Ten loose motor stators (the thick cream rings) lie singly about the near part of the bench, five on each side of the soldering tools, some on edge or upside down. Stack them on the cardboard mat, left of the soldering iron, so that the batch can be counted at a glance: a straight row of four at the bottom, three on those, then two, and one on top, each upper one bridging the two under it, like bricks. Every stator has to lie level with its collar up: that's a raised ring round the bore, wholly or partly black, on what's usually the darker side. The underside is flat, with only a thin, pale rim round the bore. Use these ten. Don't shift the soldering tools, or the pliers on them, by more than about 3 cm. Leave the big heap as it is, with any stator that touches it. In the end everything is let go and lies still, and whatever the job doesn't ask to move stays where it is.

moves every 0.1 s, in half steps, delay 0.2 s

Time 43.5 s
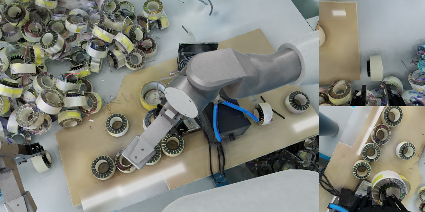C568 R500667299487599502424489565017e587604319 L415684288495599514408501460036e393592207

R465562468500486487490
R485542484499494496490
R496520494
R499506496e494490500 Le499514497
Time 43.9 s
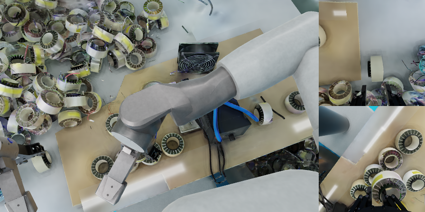C568 R490681289500600501415499553017e563603319 L415684288495599514408501460036e393593207

Re494484500 Le499512497
R499498504
R498500499
hold
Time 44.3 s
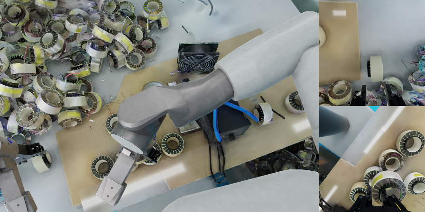C568 R490683289500600500415500552017e562603319 L415684288495599514408501460036e392595206

hold
hold
hold
hold
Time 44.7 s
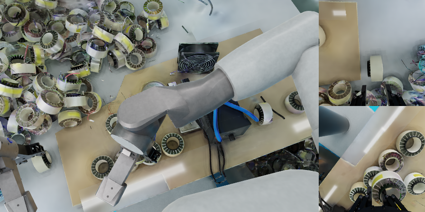C568 R490683289500600500415500552017e562603319 L415684288495599514408501460036e392595206

R499510502 L501512498499500502515
R501522503499498497490 L501524496499498502515
R504536501 L504536495500500500510
R502542501e490494499 L506540496
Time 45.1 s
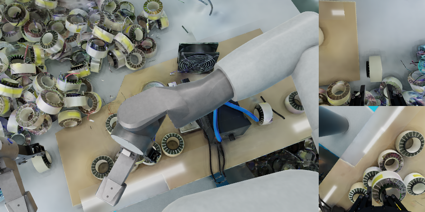C568 R489684289500600500415499552017e562603319 L415685288494599514409500459045e392595206

R503538499e490486499 L503536497
R504528506 L500530500
R502518505 L499522502
R502514501 L502516501
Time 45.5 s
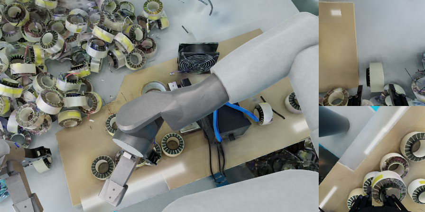C568 R490691289500600500414501551017e560603319 L415692288494599514409500460051e392596208

R500508500 L502508501e499512502
R500504500e496490499 Le500512500
Re496488499
hold
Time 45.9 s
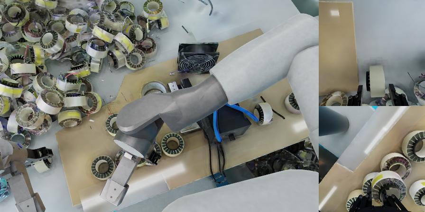C568 R490693289501600500414501552017e560604319 L415695288494599514408500460051e392597209

hold
hold
hold
hold
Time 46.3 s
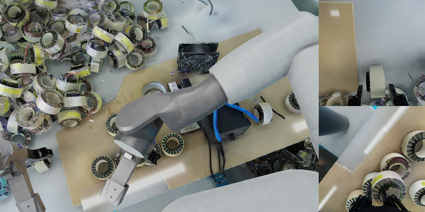C568 R490693289501600500414501551017e559603319 L415695288494599514409500460051e392598209

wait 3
R500500500500500500521 L500500500500498500460
R500500500500500500521 L500500500500500500460
R500500500500500500518 L500500500500500500461
L500500500500500500464
L500500500500500500464
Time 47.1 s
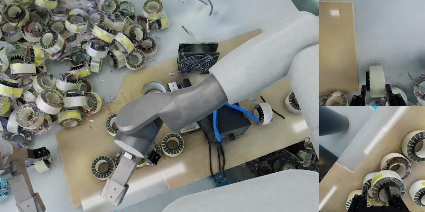C568 R490693289501600500414501551035e559603319 L415695288494599514409500459037e392598209

L500500500500500500464
hold
R500486500 L500486500
R500472500 L500472500
R498434506495508509500 L520432509502502494490
R500406513490516516500 L539402516505502487490
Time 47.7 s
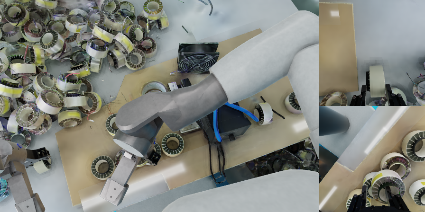C568 R490692289501600500414501551036e561602319 L415694287494599513409500459037e392597208

R498402529478532531500e614488509 L575392533509506474490
R499412538468544542500e649526500 L602396541511508464490
R504432553463554549500 L624424545514510456490
R507448547458556551500 L630450547514510454490
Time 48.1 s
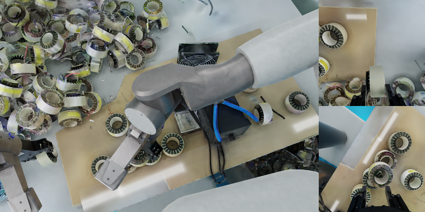C568 R489675291485598489423495564036e575600319 L427676290510598515409515461037e392595207

R510460542459554549500 L634474540509510452490
R509462539463550544500 L634482540509510452490
R510476525472534530500 L626488534508510454490
R508488518483522517500 L616490531507510458490
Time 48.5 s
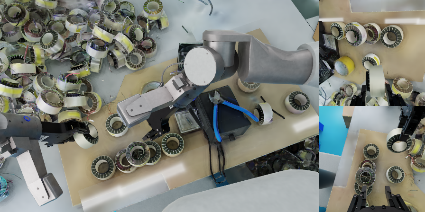C568 R489663301445580477455494589036e604613313 L454666299543588522418548470037e393594213

R506496506493510508500 L582496521504506472490
R504500501 L553498513502504482490
L525498507501502492490
L509498503
